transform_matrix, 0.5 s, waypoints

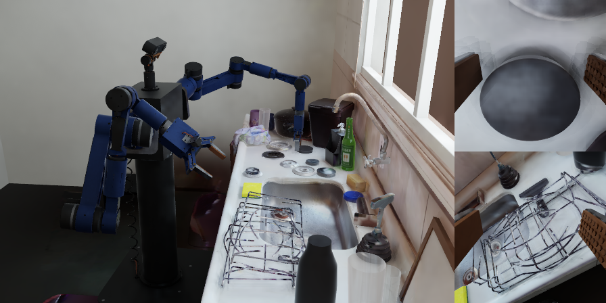R 332 -503 296, 79 1 -61, -32 -84 -43, 75. L 540 517 12, 1 0 -100, 9 100 0, 75. Base. Camera 573 -1696 790, -17 92 -34, 98 18 0
right matrix: 0.518 -0.317 0.794 0.332 -0.537 -0.843 0.014 -0.503 0.665 -0.434 -0.607 0.296; gripper: 0.075
left matrix: -0.996 0.090 0.013 0.540 0.090 0.996 -0.002 0.517 -0.014 -0.001 -1.000 0.012; gripper: 0.075
base: 0.000 0.000 0.000

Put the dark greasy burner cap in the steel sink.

right matrix: 0.517 -0.316 0.795 0.332 -0.537 -0.843 0.014 -0.503 0.666 -0.435 -0.606 0.296
left matrix: -0.996 0.083 0.015 0.551 0.083 0.997 -0.001 0.518 -0.015 0.000 -1.000 0.008
